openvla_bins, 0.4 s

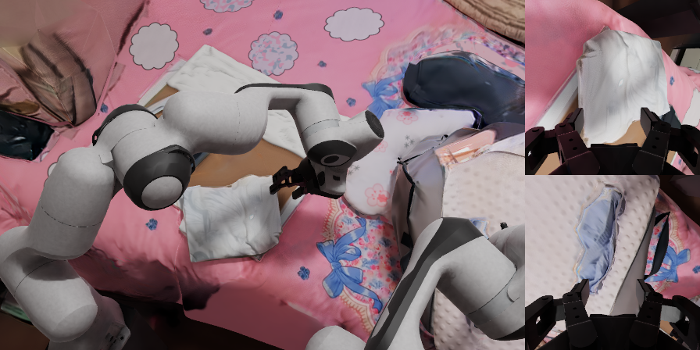R 412 160 905, 11 21 97, -95 31 4, 54. L 59 44 1253, -56 47 68, -82 -20 -53, 65. Camera 1235, 0 -51 -86

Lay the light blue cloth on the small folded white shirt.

131 130 126 130 132 133 165 137 130 131 126 130 134 195
